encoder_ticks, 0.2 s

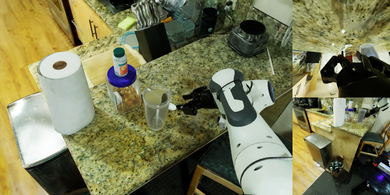R joints -49 43 31 -81 36 122 -101, 749 -173 63, 44 65 -62, -83 56 0, 55. Camera 155 9 824, 64 -4 -77, -7 -100 -1
1493,2533,2406,1125,2454,3439,898,55

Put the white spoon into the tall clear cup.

1513,2551,2406,1127,2454,3463,896,54
